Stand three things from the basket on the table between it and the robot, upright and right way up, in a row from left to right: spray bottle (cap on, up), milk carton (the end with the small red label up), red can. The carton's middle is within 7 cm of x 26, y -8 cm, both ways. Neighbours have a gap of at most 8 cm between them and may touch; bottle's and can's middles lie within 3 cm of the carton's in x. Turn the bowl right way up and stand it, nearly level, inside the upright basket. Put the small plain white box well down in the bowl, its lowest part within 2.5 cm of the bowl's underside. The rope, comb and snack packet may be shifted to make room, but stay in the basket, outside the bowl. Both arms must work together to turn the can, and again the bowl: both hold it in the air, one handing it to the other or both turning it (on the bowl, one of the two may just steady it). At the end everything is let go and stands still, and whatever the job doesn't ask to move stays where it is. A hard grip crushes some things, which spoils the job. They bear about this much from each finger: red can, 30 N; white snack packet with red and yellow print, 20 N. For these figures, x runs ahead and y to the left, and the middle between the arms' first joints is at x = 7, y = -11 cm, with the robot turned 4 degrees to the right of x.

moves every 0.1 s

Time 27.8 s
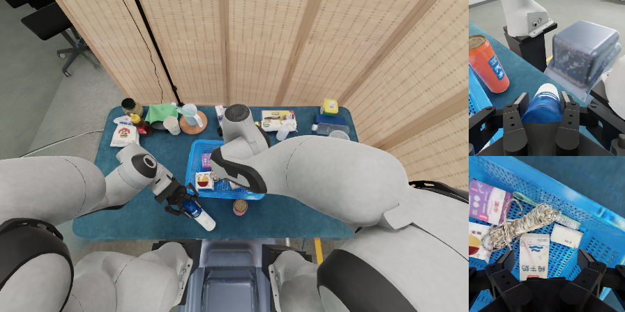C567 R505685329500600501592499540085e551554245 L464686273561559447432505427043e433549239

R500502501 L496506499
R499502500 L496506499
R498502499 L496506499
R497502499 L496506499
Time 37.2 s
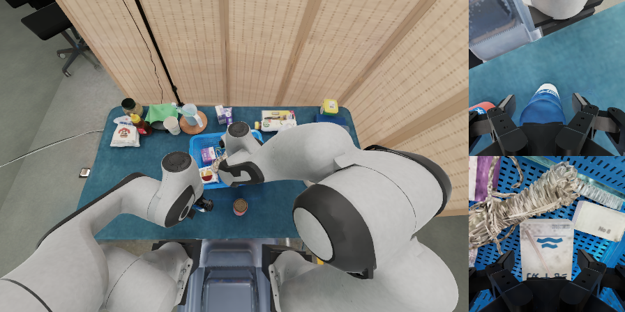C567 R505710329499600499587502549083e549564264 L466683277498598481407505536075e428552200

R500500502502501499460
R500500501502501499460
R500500501501501499460
R500500500501501499460
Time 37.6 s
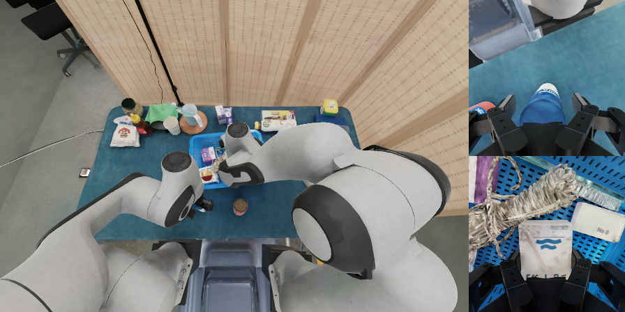C567 R505710330500600500587500548060e549564264 L466683277498598481407505536075e428552200

R500500500500501499460
R500493500500501500460
R500486499500500500460
R501465499
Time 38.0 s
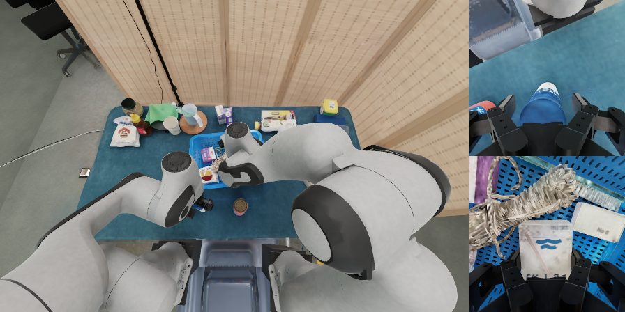C567 R505709330500600500588500548060e549563263 L466683277498598481407505536075e428552200

R501444499
R501427498499502500490 L499496500
R503418496498504500490 L500491500
R504424494497509501490 L501478502
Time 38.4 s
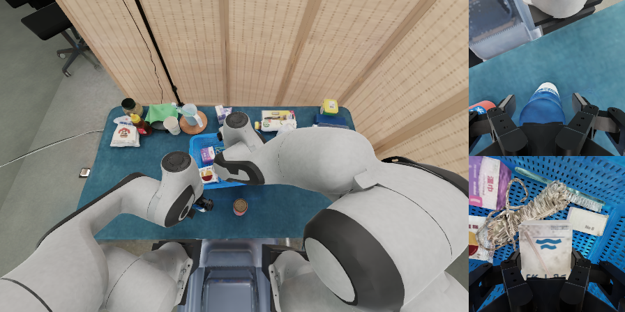C567 R503694331499600500590501544059e550558254 L466683278498598481407505536075e427553199

R506436490494514502490 L501464504
R506455486491520504490 L502452506499499500500
R506470485489525505490 L502445506
R504479485488529505490 L502447508498493500500e498511475
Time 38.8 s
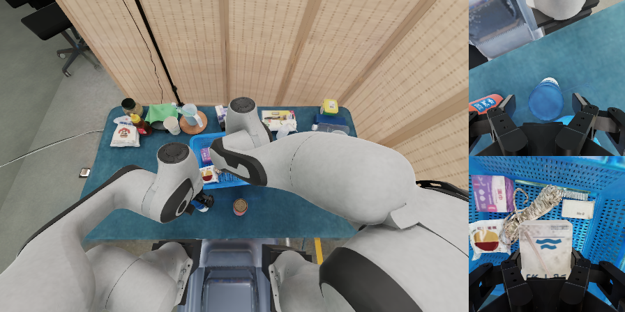C567 R504682330494600495597507525059e552553245 L468673280500598481407506536075e425555195

R502482486488532506490 L502452509497489500500e503507484
R500482487487533506490 L503462512494480499500
R500480487487533507490 L507471513492474498500
R500478487487533507490 L510478515489469496500
